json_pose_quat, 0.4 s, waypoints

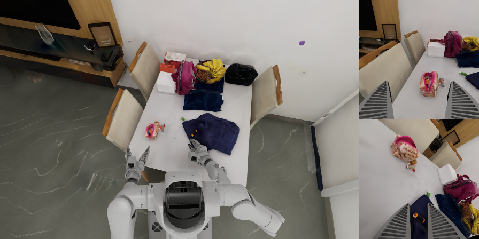R 400 -79 154, 77 34 -53, 62 -28 73, 34. L 339 258 229, 93 0 -36, 0 -100 0, 119. Camera -119 20 1330, 51 -2 -86, -3 -100 1
{"right": {"position": [0.400, -0.079, 0.154], "rotation": [0.149, 0.652, 0.583, 0.461], "gripper": 0.034}, "left": {"position": [0.339, 0.258, 0.229], "rotation": [0.000, -0.825, -0.001, -0.565], "gripper": 0.119}}

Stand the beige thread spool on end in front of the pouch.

{"right": {"position": [0.454, -0.008, 0.135], "rotation": [0.252, 0.439, 0.772, 0.383], "gripper": 0.035}}
